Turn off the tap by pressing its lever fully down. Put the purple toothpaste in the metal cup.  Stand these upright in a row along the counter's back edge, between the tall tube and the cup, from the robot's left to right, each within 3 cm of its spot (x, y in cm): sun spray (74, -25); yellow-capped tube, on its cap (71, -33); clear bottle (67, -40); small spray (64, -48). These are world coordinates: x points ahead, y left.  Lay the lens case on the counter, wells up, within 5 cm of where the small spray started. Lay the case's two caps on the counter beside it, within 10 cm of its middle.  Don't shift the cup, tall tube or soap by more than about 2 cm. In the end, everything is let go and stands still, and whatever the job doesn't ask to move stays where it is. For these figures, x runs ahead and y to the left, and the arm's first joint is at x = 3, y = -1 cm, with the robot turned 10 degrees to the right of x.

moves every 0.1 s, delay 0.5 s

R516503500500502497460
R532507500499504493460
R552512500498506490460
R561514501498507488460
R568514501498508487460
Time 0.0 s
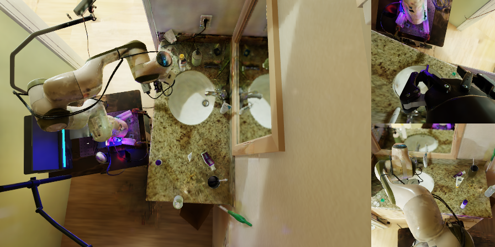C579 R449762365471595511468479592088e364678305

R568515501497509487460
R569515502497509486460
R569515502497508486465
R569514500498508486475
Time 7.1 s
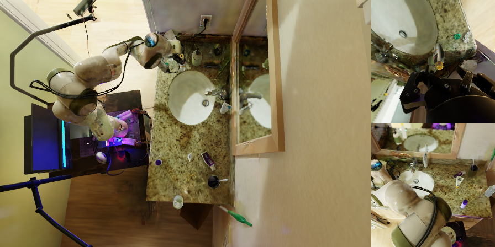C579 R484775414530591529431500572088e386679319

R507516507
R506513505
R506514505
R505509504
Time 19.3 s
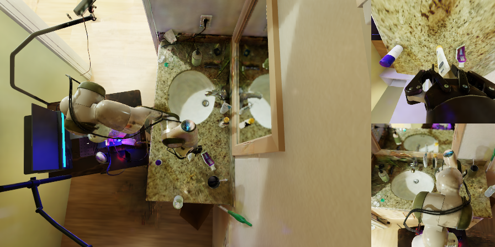C579 R505797258505592462599501514058e399681303

hold
hold
hold
hold
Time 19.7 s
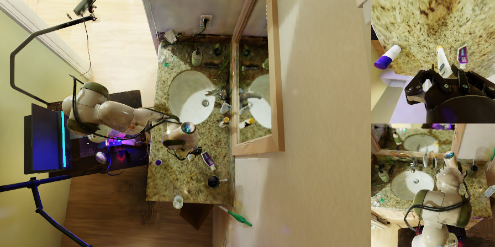C579 R506799256505592462599500514058e401682303

R500501500500500500460
R500502499500500500460
R500502499500500500460
R501501500500500500460
R501500500500500500465
R501500500500500500475
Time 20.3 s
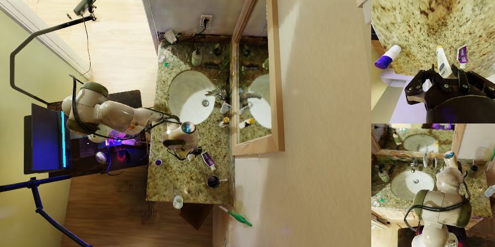C579 R506799256505592462599501514055e401682303

R500501500500500500485
R500501500500500500489
R500501500500500500489
R500486504500500500489
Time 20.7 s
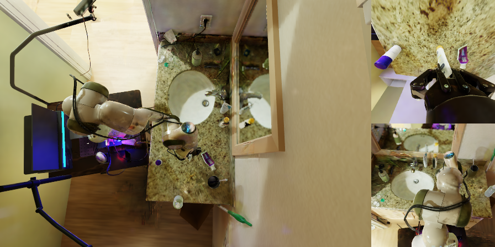C579 R506800256505592462599501514016e401682303

R499471509
R504453519500495500490
R510449525500490500490
R526474527500482500490
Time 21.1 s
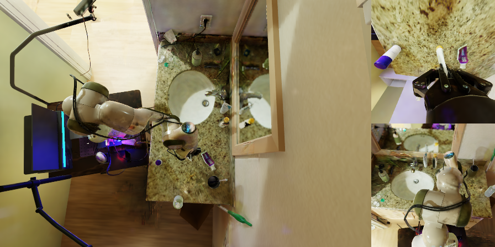C579 R506800256505592462599501514011e400682303

R538498525500475501490
R545513524501472500490
R545508524501472500490
R542503525500473500490
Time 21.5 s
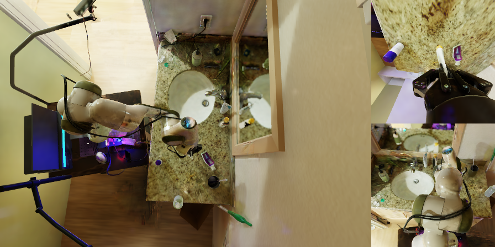C579 R508784263509592462598500522011e396680303

R543505525500473500490
R545508525500472500490
R544507524501472500490
R541506522501475500490
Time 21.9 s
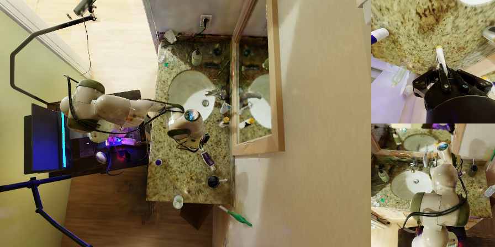C579 R525785274522592468581501559011e402682305

R539506521501477500490
R535510513501483499490
R531513507501490499490
R525516500500495500490
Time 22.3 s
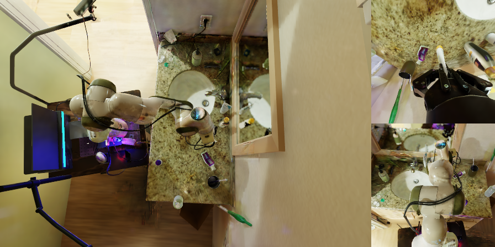C579 R543789285533592479550502587011e412687307

R522515500
R512507499
R504500499
R499495500
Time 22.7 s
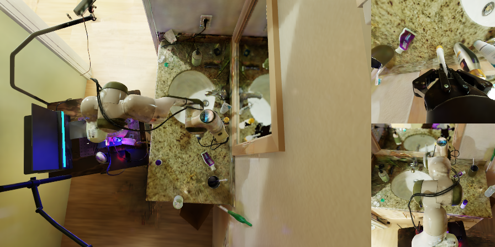C579 R557794291537592489527501596011e423694307

R499497501
R499498501
R499498500
R499498500
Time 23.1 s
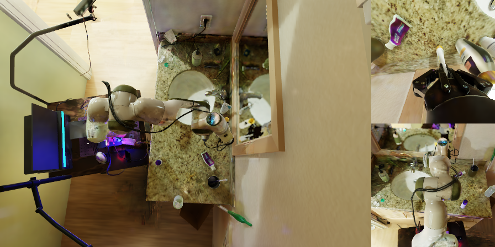C579 R563798290537592489526501597011e429699306

hold
hold
hold
hold
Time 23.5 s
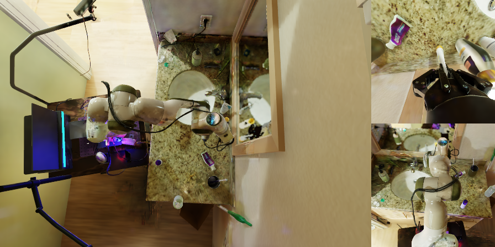C579 R563798291537592489525501597011e429699306

R500502500
R500505500
R501507500
R502507500
R501507500
R501507500
R500500500
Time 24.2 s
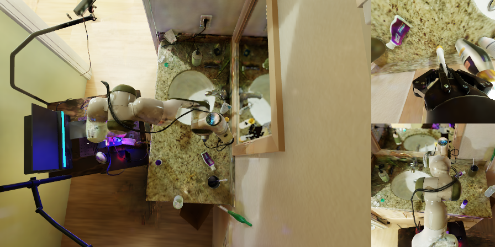C579 R562798291537592489525501597011e429698306

hold
hold
hold
R500500500500500500515
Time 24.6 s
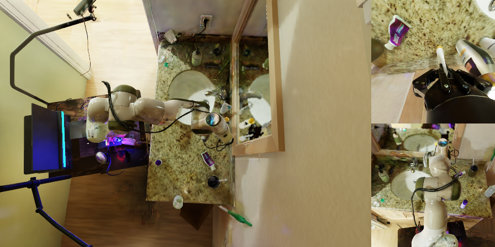C579 R563800291537592489525501597011e429699306

R500500500500500500515
R499499500500500500515
R499499500500500500505
R496491501
R493483502
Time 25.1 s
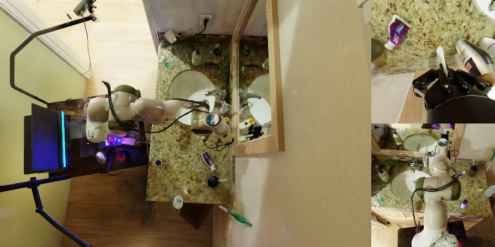C579 R563800291537592489525501597011e429699306

R487468504
R482461504
R479458502500502501500
R479459499500503501500
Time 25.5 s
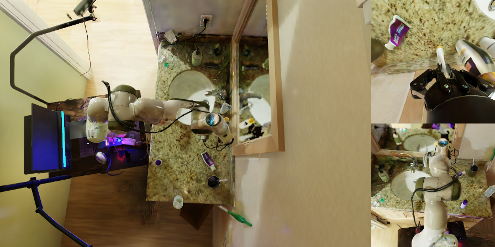C579 R562799291537592490525501597026e427697306

R481479479501512502500
R481499462502520503500
R486523446502525504500
R491531446503527504500
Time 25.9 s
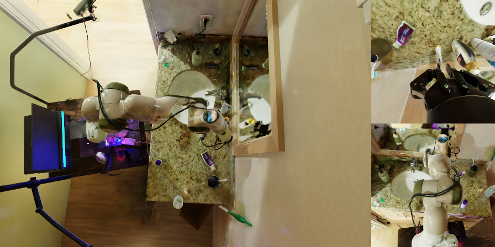C579 R556783292537592490526500597026e420692306

R492533445503527505500
R493531445504527505500
R492528449504526504500
R493527452503524504500
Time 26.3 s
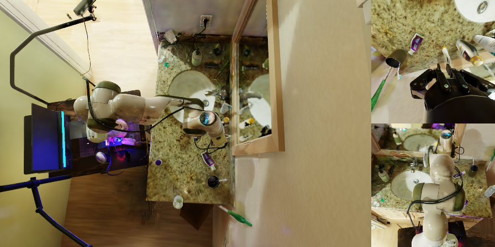C579 R549779281531594485546499589026e415688305

R495521464502518503500
R498515473502513502500
R500505488501507501500
R500501496
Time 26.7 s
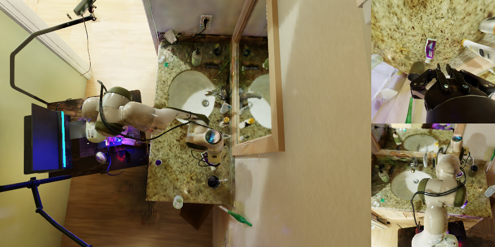C579 R544793258517597481578499563026e423694302

R501499502
hold
hold
hold
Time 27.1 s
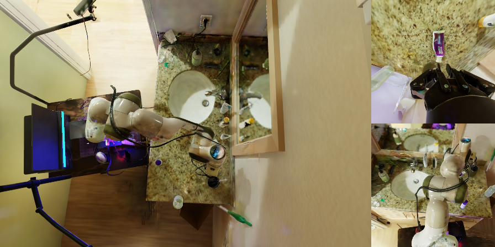C579 R541801243508598481591500541026e430700298

hold
hold
R502512497500500500526
R503525494500500500526
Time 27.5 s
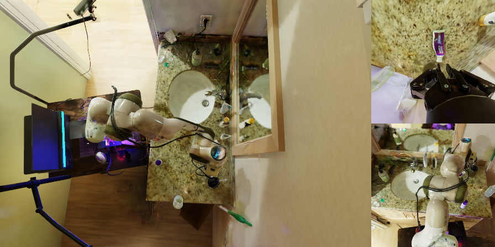C579 R542801244508598481591501541026e430701298

R505535492500500500523
R506534492500500499513
R506530494
R505531494
R505526495
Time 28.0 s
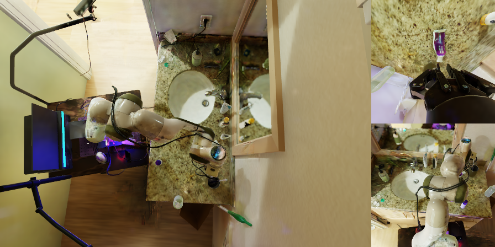C579 R541803243508598481591501541034e431702298

R504518496
R503512498
R502514498
R503511498
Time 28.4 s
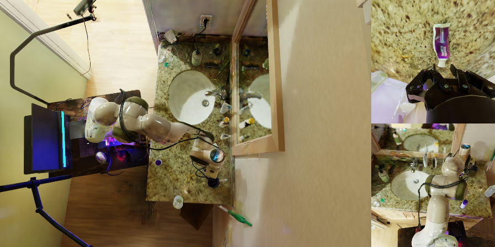C579 R543819240508598480591501541052e437708296

R502504499
R502498501
hold
hold
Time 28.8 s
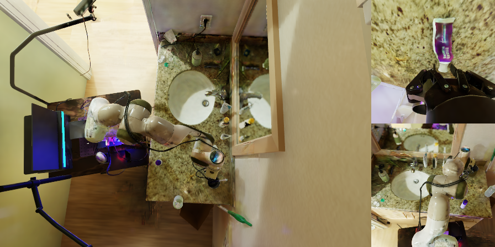C579 R544826238508598480591501541052e440712295

hold
hold
hold
hold
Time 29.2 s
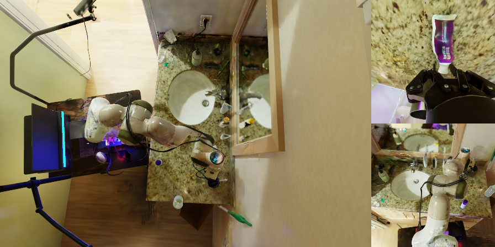C579 R544827238508598480591501541052e441713295

R500501500500500500460
R500501499500500500460
R500501499500500500460
R500500500500500500462
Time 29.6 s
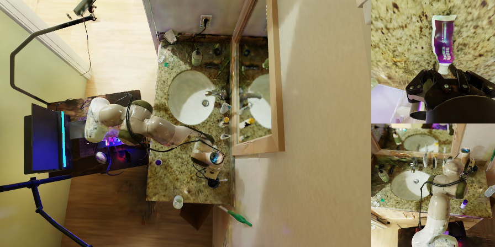C579 R544827238508598481591500541052e441713295

R500500500500500500471
R500500500500500500472
R500500500500500500472
R498485503
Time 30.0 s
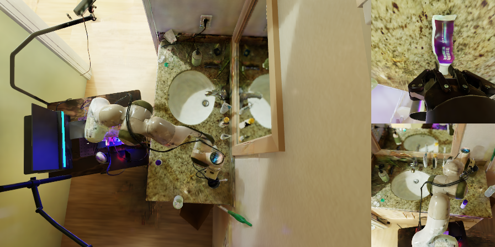C579 R544827238508598481591500541029e441714295

R497469506
R488449509
R481441509499500500490
R463447503496500499490
R449455498494501498490
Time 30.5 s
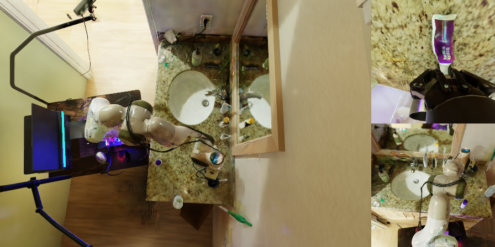C579 R545826238508598481591500541029e439711295

R441461495493501496490
R442460495493500496490
R450457490487501493473
R458455485482502490473
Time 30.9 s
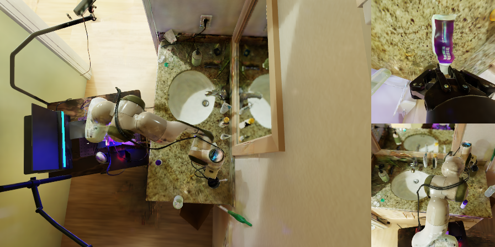C579 R538803241509597479591500541029e427699298

R485465481477502487473
R506474477475503487490
R531485474473503486490
R538489475473502486490
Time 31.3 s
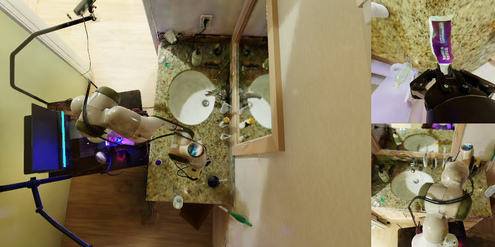C579 R515785237515593467592499540027e405684300

R541488475473502485490
R541487475474502485490
R541487477475502486490
R539488477476502486490
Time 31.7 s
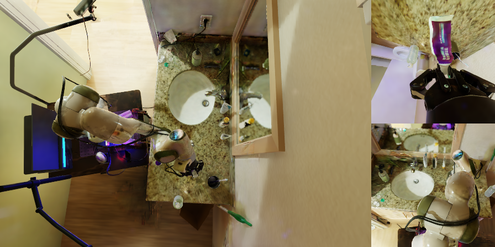C579 R515773228529572437592496538027e395681299

R532491480480501489490
R526494485483501491490
R515503487491501495490
R510512490495500497490
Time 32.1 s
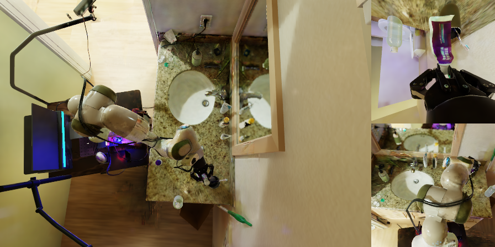C579 R532768218538536415592491538027e410687302

R504509494
R502500497
R500497501
hold
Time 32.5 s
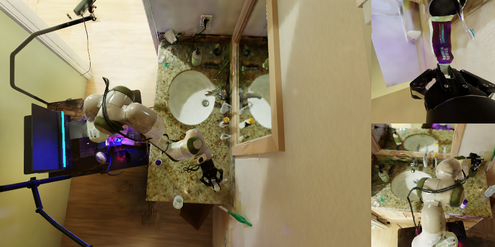C579 R542766211539512409592489538027e424694304

hold
hold
hold
hold
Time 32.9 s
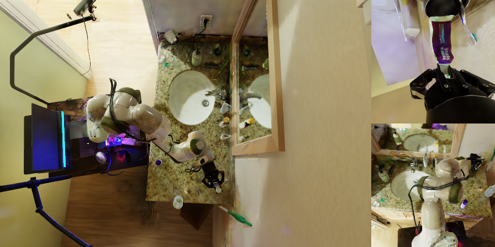C579 R544768209539508408592488538027e428698305

hold
hold
hold
R501502501
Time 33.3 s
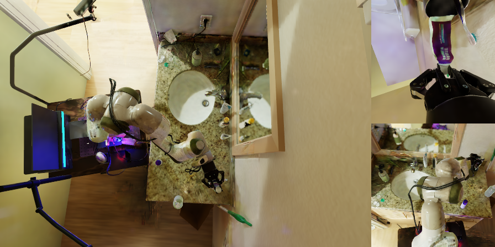C579 R544768209539508409592488538027e428698305

R502505502
R502507502
R503508502
R503507502
R503507502
R502507502
R503507502
R503507502
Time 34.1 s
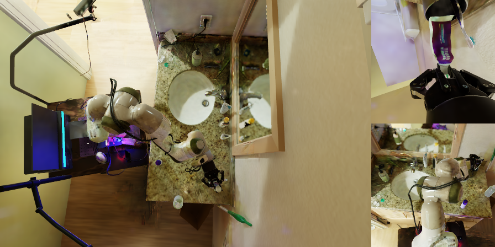C579 R544771210540509409591488539027e429698305

R503507502e502502495
R501506501e501502495
R500506500
R499507500
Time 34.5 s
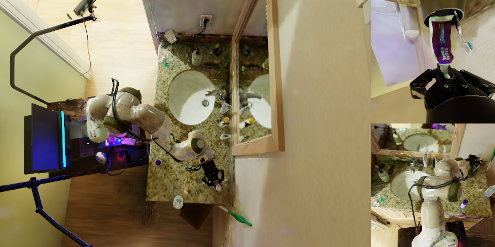C579 R545774211540509409591488539027e430700305

R500508502
R500508502
R500507501
R500507501
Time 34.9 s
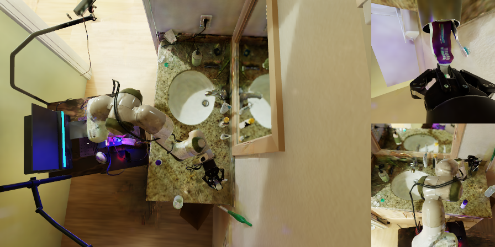C579 R545776212540509409592488539027e431701305

R500507501
R500507502
R500508501e501501494
R500508501e501501493
